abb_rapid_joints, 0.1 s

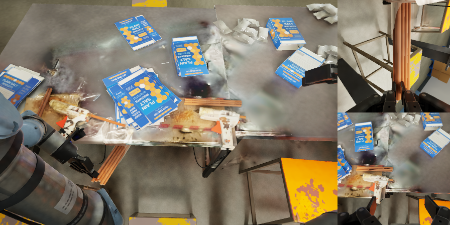R joints -71 -54 -113 -78 82 16, 371 -362 405, 45 0 -89, 0 -100 -1, 87. L joints -49 -105 -134 -79 79 61, 256 285 -13, -44 -63 -65, -8 -69 72, 11. Camera 77 10 770, 50 -2 -86, -1 -100 1
T_ROB_R: MoveAbsJ [-71.5,-53.6,-112.7,-78.0,81.9,16.5], vmax, fine, tool0;
T_ROB_R: g_MoveTo 87.2;
T_ROB_L: MoveAbsJ [-49.2,-105.5,-134.2,-78.9,79.4,61.4], vmax, fine, tool0;
T_ROB_L: g_MoveTo 11.4;

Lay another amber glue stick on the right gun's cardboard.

T_ROB_L: MoveAbsJ [-40.5,-98.8,-139.2,-81.6,86.3,67.2], vmax, fine, tool0;
T_ROB_L: g_MoveTo 0.0;
